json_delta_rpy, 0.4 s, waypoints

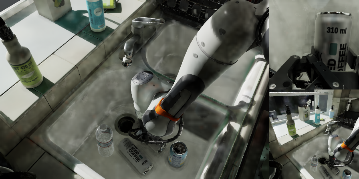R 467 102 -209, -19 5 -98, 25 97 0, 56. Camera 305 477 668, 33 -50 -80, -84 -55 0

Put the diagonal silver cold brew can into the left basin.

{"arm": {"position": {"x": 5.8, "y": 1.0, "z": -9.6}, "rotation": {"roll": 0.0, "pitch": -1.1, "yaw": -0.1}, "grip": 0.87}}
